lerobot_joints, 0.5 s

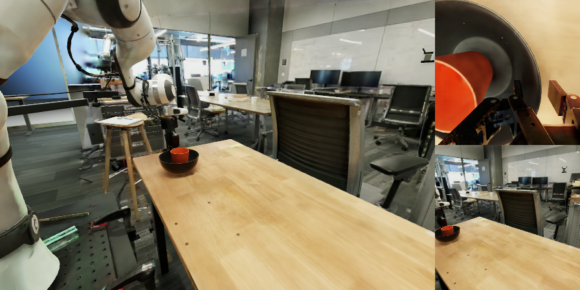R joints 30 40 17 -98 -25 126 61, 464 426 50, 0 -22 -98, -1 98 -22, 32. Camera 186 -418 395, 49 80 -33, 85 -52 0
{"j1.pos": 30.4, "j2.pos": 40.0, "j3.pos": 17.1, "j4.pos": -97.9, "j5.pos": -25.2, "j6.pos": 125.7, "j7.pos": 60.8, "grip.pos": 39}

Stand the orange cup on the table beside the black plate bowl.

{"j1.pos": 30.2, "j2.pos": 37.8, "j3.pos": 17.9, "j4.pos": -97.5, "j5.pos": -24.0, "j6.pos": 123.1, "j7.pos": 60.0, "grip.pos": 39}
